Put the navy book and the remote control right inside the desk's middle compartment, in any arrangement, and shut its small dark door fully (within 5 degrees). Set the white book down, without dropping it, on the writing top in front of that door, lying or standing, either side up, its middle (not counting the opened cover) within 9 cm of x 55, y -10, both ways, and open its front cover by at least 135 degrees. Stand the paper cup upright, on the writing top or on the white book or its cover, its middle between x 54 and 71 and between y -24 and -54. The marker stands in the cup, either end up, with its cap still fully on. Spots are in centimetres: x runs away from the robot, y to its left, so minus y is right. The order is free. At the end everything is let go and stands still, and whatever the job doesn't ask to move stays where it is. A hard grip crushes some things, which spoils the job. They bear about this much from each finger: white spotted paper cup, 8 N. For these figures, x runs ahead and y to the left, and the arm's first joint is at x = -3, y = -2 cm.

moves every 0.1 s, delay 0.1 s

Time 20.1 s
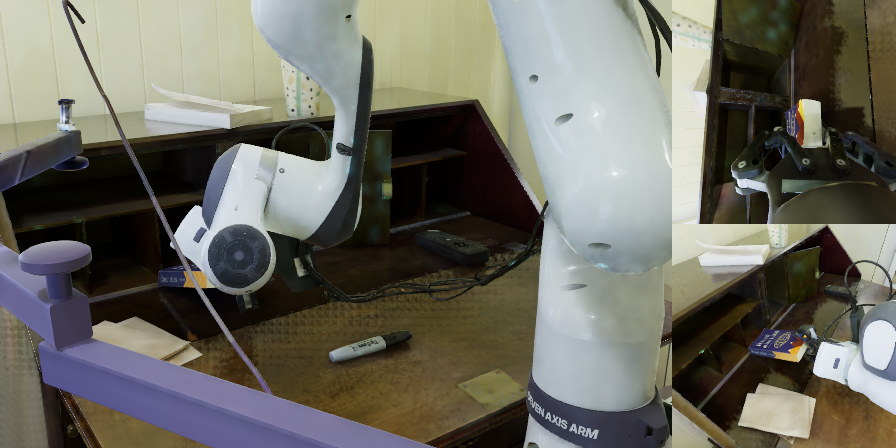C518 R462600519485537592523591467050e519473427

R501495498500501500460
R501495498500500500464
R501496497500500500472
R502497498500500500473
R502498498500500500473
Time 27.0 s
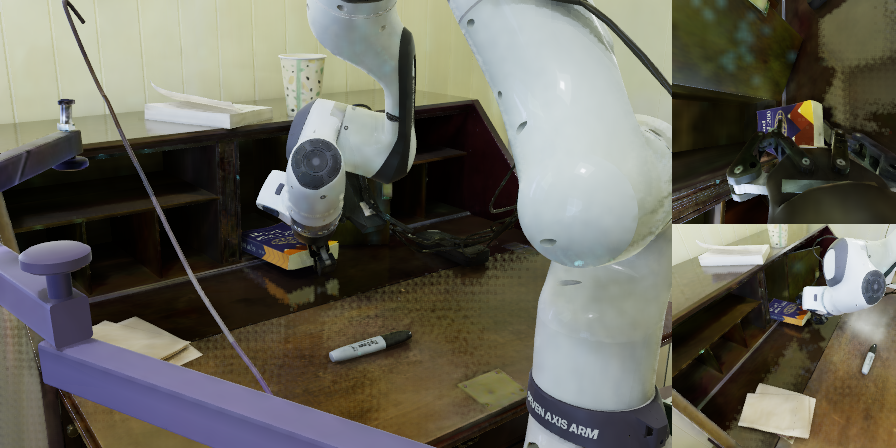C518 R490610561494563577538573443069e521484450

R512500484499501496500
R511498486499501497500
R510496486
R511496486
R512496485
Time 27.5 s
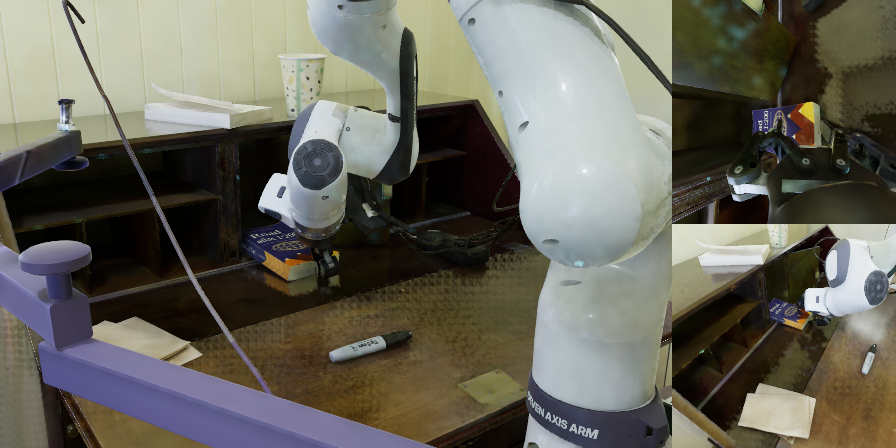C518 R492611558495565576540571442069e521483449

R513496484
R513496485
R511496487
R509495490
R508495492502500497500
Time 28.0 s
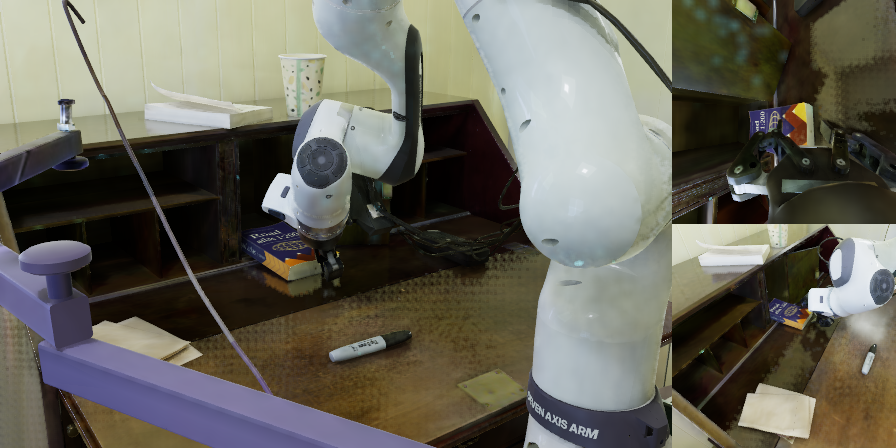C518 R493611556495566575539570441069e522482448

R507495493502499497500
R506495493502499497500
R506495494502500498500
R506495495502500498500
R504496497
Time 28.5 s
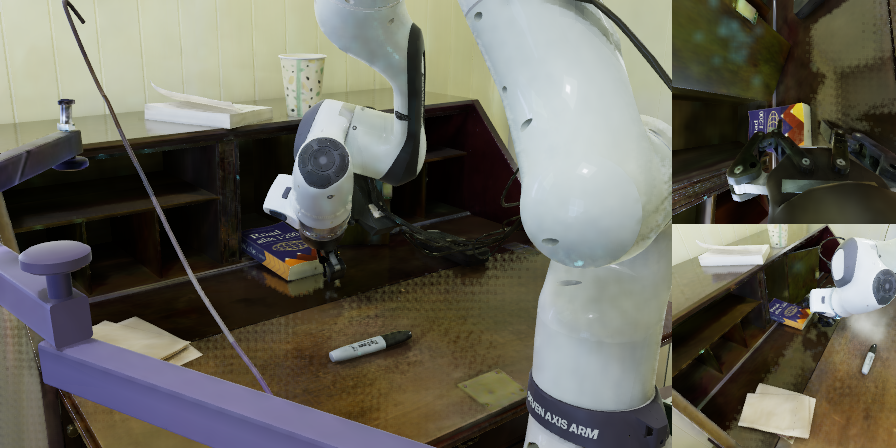C518 R494611554496566575540570441069e523481447

R503497498
hold
hold
R500501502
R499502502
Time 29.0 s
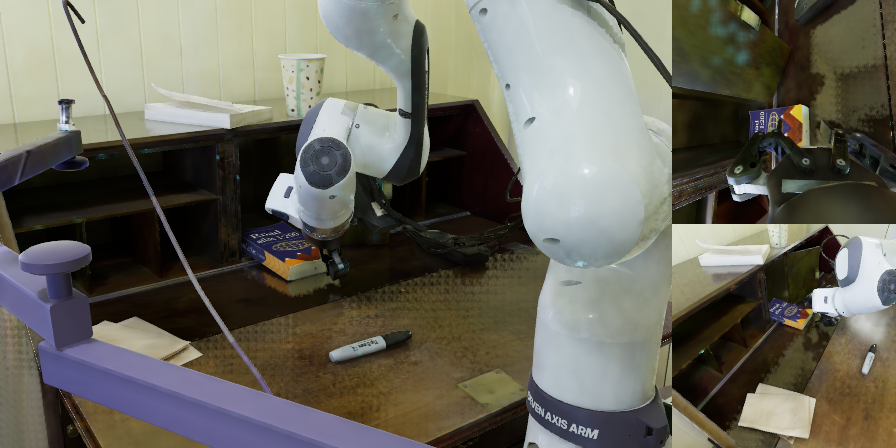C518 R495609553496565576541570442069e524480446

R499502501
R499502501
R499502501
R499502501
R499502501
R499502501
R503492497
R506481493
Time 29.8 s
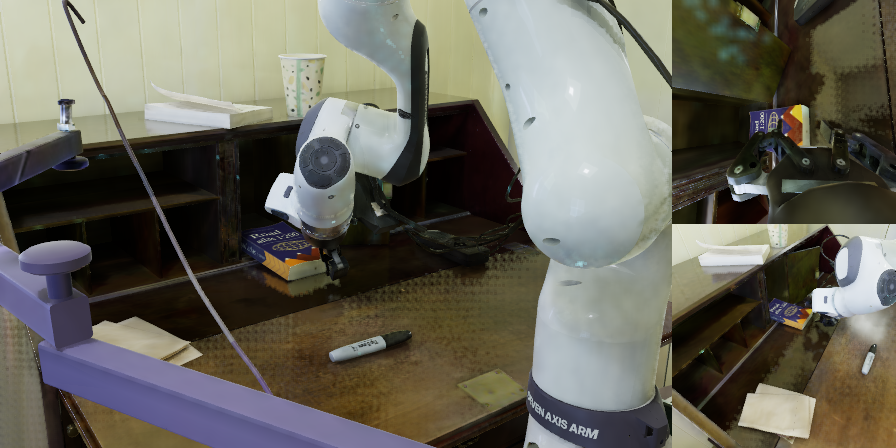C518 R495609554496565576541570442069e524479446

R518475496499510503509
R530472498498519507509
R542476503496530510506
R549483507495536512500
R552489510494538514500
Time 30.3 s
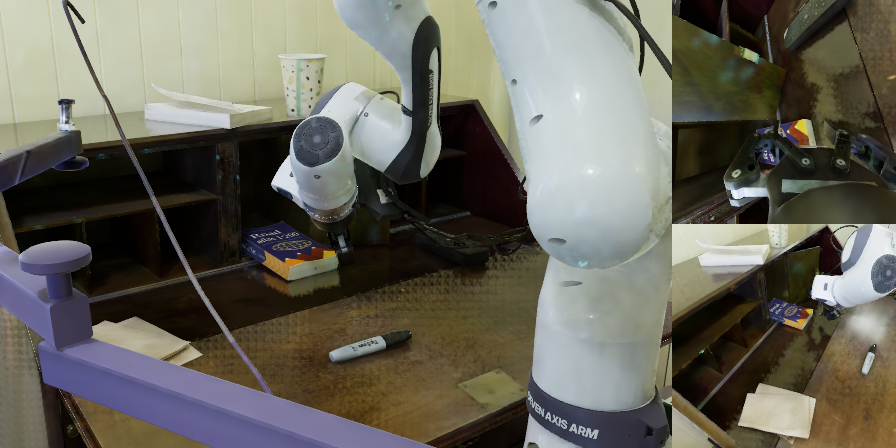C518 R504603556509566575522572434078e527476444

R553492512494539515500
R556494513492536517500
R559495515490534519500
R562496515488530522500
R563497516487527526500
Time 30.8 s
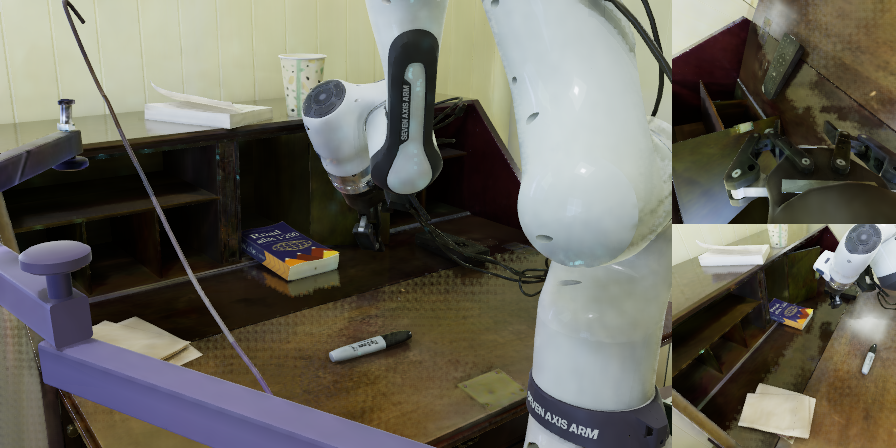C518 R526602562529577557473564428078e533475447

R561496516487523530500
R558496517489520533500
R544494515494514530500
R531493513498510526500
R519493511501508523500
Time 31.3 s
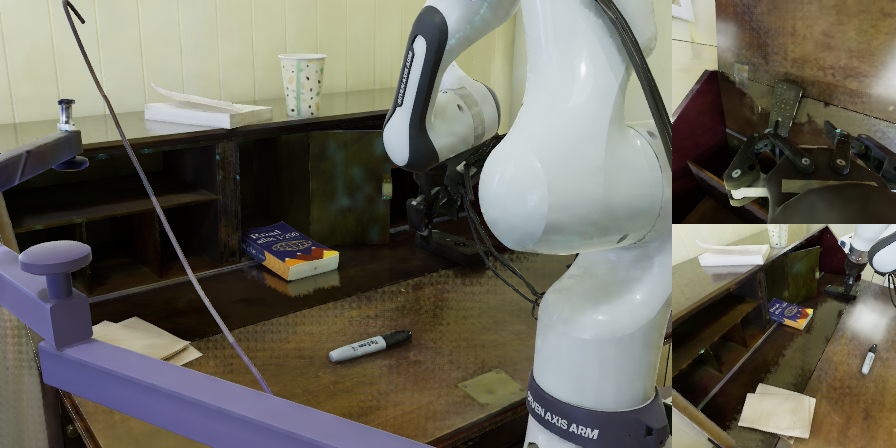C518 R550603567512593535433534434078e552474454

R513494510502507522500
R515494510503507525500
R521494512505508529500
R521495512505507525500
R520498511505506519500
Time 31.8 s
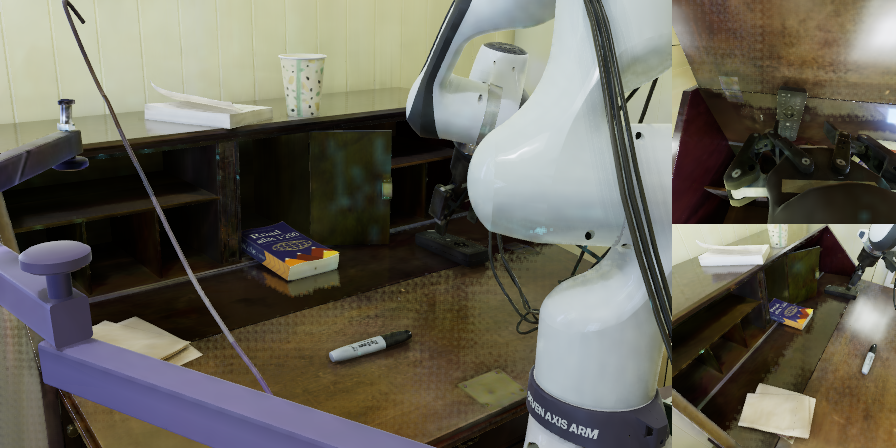C518 R557602568485593534419508441078e567474455

R511500511504504511500
R501500511503503506500
R497498511503502503500
R497496512503502502500
R500496512503502501500
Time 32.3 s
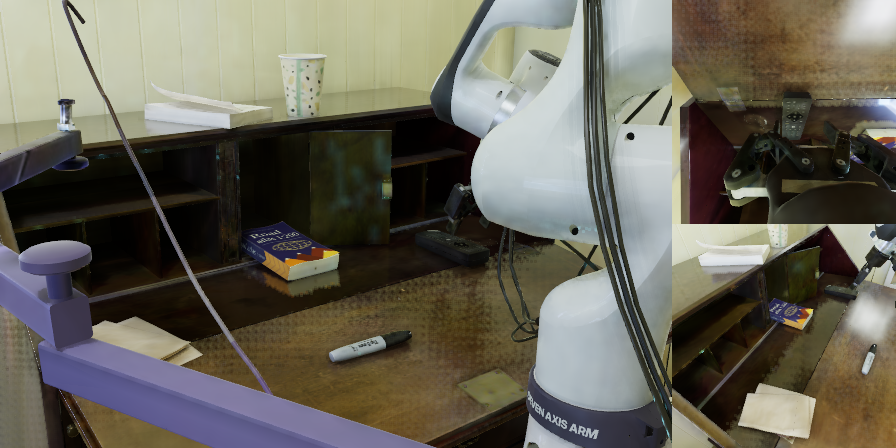C518 R560603568474590536417499444078e576475455

R504496512503502500500
R505497511
R503499508
R501500505
R500501502
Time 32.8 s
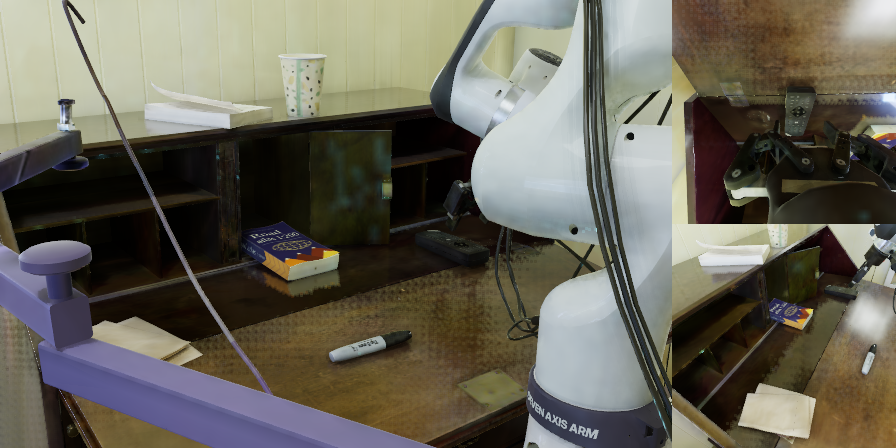C518 R561602571475588539416500445078e577476456

hold
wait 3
R498510502
R496519504
R495523506
R494525507
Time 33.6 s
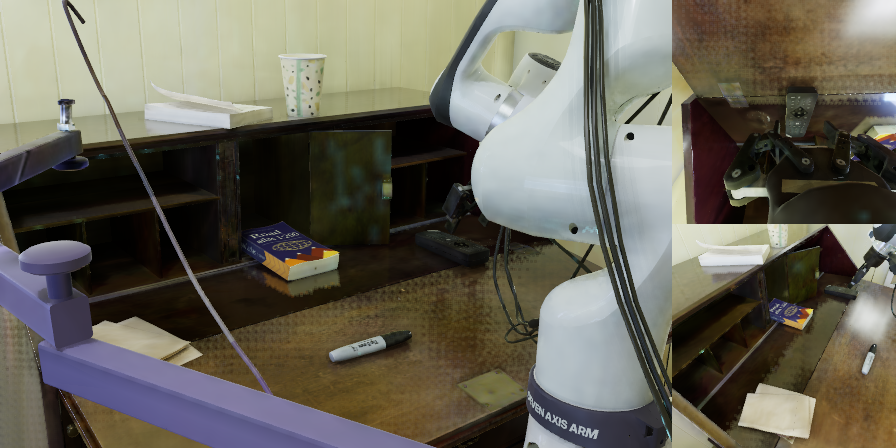C518 R560604571475588539416500446078e578477457

R495523508
R497520508
R498517507
R500513506
R500511505
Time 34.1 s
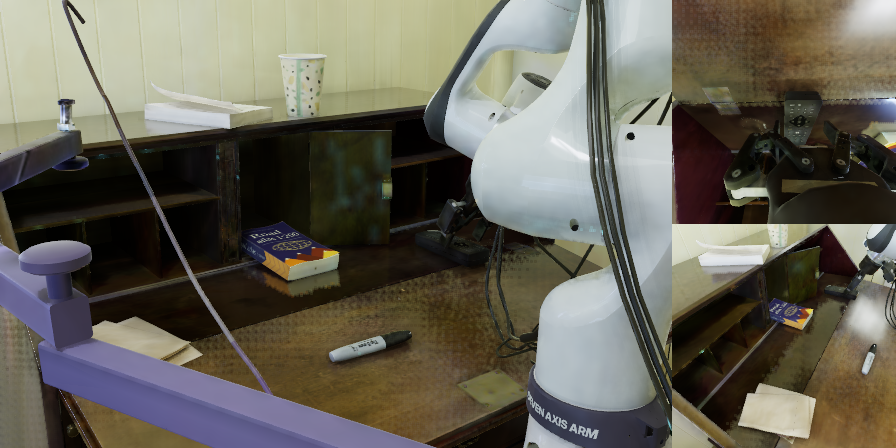C518 R558611573474588539416499446078e579482462

R500510505
R500510504
R500510504
R500509503
R501507502500499499495
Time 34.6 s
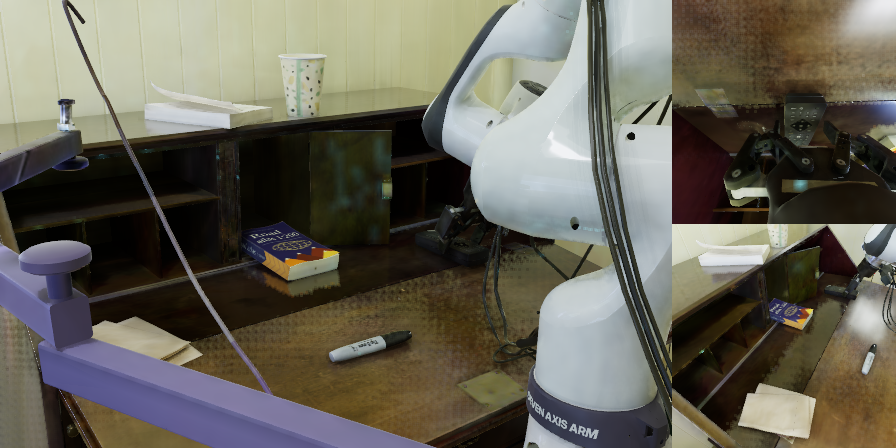C518 R558614574474588539416499446078e580484464

R501505502500499499495
R502503501
R502502501
R502502501
R502502500
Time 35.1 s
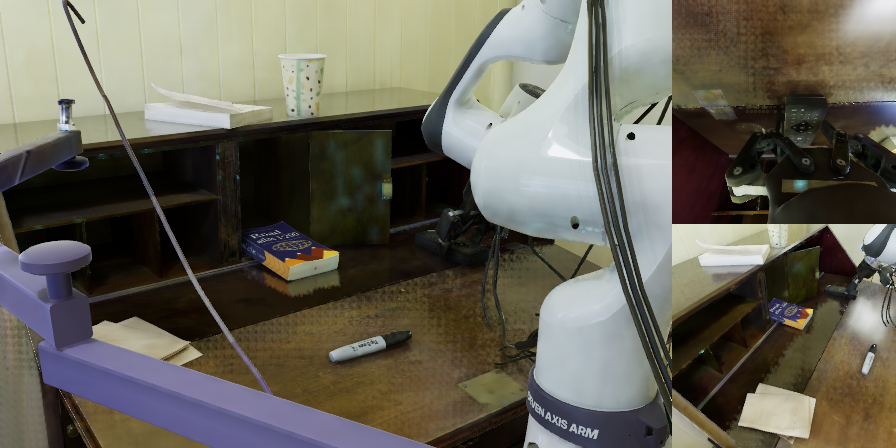C518 R558615575473588540416499446072e580485465

R501502500
hold
hold
hold
R500500500500500499460
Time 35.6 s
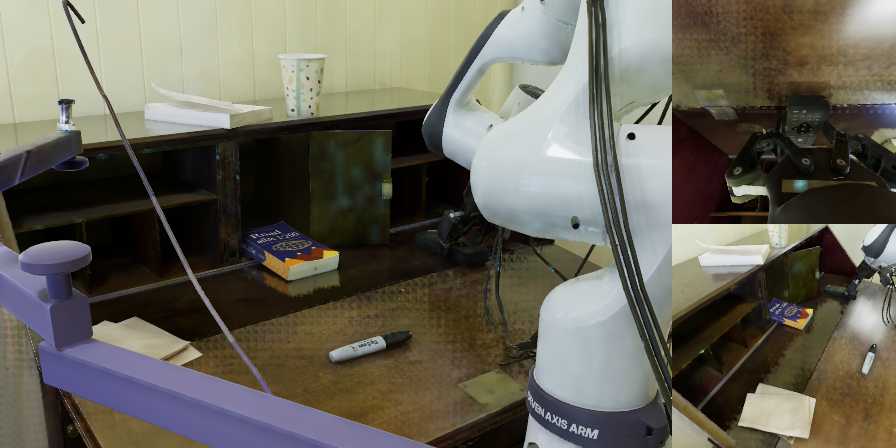C518 R558616575474588539416500445072e580485465

R500500500500500500460
R500499500500501500460
R500499500500501500460
R500499499500501500460
R500499499500501500460
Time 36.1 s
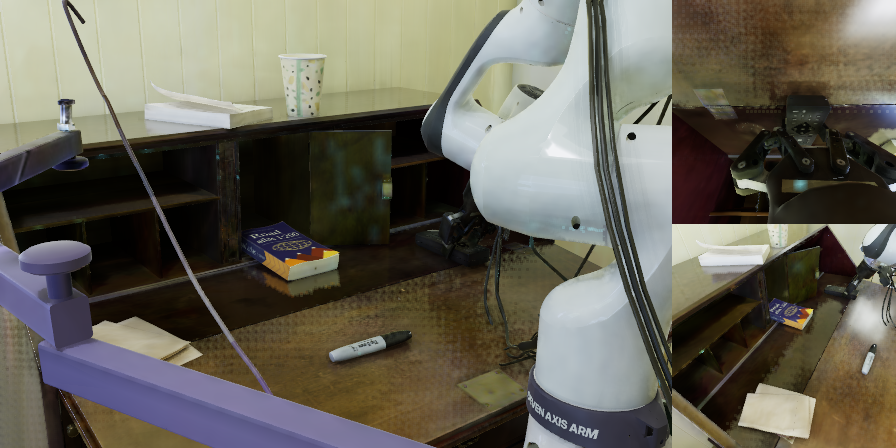C518 R558616575474588539416500445056e579485466

R500499499500501500460
hold
hold
hold
hold
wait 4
